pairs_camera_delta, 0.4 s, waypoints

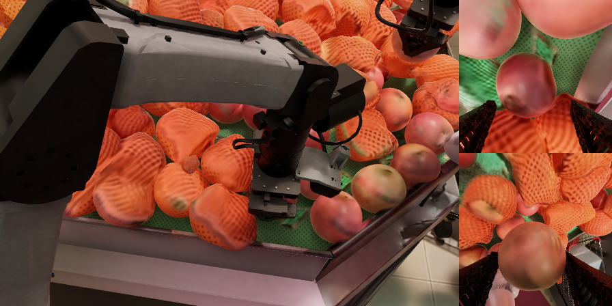R 318 -200 604, 9 35 93, 53 -81 25, 81. L 60 59 583, -6 55 83, -9 83 -55, 94. Camera 548, -3 -63 -78

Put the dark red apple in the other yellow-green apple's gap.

R: position x=+0 y=+0 z=+0 rotation rx=+0.1 ry=+0.0 rz=+0.0 grip=-10 | L: position x=+9 y=+8 z=+28 rotation rx=+1.3 ry=+1.9 rz=-0.9 grip=+1
